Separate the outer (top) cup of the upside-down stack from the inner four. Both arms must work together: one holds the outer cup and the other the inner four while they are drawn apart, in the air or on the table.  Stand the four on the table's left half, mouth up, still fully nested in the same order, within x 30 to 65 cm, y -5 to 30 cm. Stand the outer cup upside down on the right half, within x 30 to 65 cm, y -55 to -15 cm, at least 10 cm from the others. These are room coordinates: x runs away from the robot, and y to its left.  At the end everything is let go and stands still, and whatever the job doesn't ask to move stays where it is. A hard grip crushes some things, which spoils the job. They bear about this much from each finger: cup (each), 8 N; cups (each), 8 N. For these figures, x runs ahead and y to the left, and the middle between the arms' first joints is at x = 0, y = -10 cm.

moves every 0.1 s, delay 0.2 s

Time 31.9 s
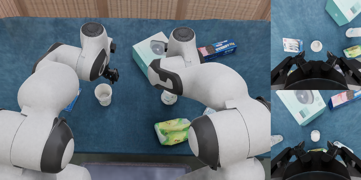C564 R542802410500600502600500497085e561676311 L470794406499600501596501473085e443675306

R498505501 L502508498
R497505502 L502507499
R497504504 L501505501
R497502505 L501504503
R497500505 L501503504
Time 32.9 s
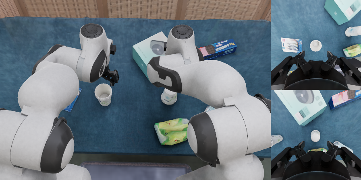C564 R541803410501600500600499497085e560676313 L470796405500600500596500472085e443675306

R500500498
hold
hold
hold
hold
hold
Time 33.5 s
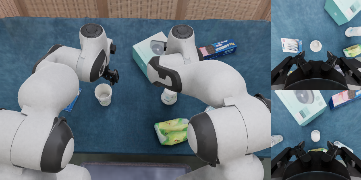C564 R541803410500600500600500497085e560676313 L470796406500600500596500472085e443675306

hold
hold
hold
hold
hold
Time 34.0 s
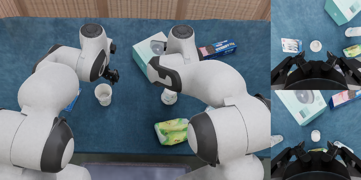C564 R541803410500600499600500497085e560676313 L470796406500600500596500472085e443675306

hold
hold
hold
hold
hold
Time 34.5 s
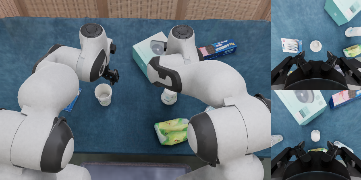C564 R541804410500600499600500497085e560676313 L470796406500600500596500472085e443675306

done
